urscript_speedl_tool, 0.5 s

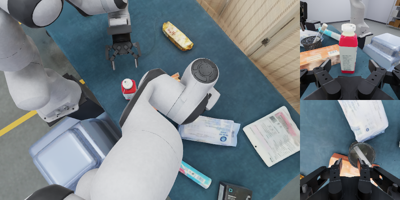R 135 818 170, 0 100 0, -61 0 -79, 37. L -105 841 304, 11 38 -92, -99 -2 -12, 85. Camera 969, 0 98 19, 100 0 0

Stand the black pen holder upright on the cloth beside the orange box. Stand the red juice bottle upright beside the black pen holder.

speedl(in_tool([0.000, 0.000, 0.001, 0.00, 0.00, 0.00]), a=5) # right
rq_move(143) # right
speedl(in_tool([-0.004, 0.000, 0.005, -0.01, 0.03, 0.01]), a=5) # left
rq_move(0) # left
